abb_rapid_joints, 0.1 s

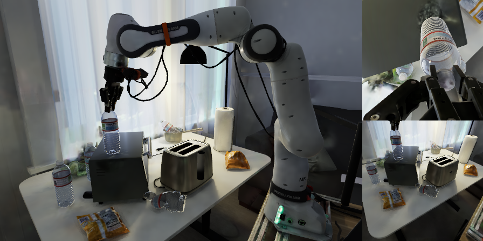R joints 22 13 2 -87 -3 114 5, 639 270 396, 24 8 -97, -35 94 0, 26. Camera -53 797 567, 53 -80 -26, -83 -55 0
MoveAbsJ [21.8,12.7,2.0,-87.2,-3.2,113.5,5.4], vmax, fine, tool0;
g_MoveTo 26.2;

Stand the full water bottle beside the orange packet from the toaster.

MoveAbsJ [21.5,11.4,2.1,-84.4,-2.9,110.0,4.6], vmax, fine, tool0;
g_MoveTo 0.3;
